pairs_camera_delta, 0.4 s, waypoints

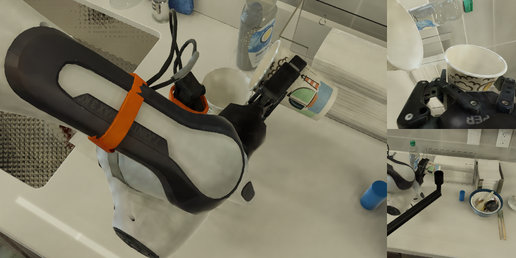R 145 -81 703, 62 -63 47, 24 -42 -88, 79. Camera 748, 0 -51 -86

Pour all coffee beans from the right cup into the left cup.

position x=+1 y=-1 z=-5 rotation rx=+0.2 ry=+1.3 rz=-0.7 grip=+1
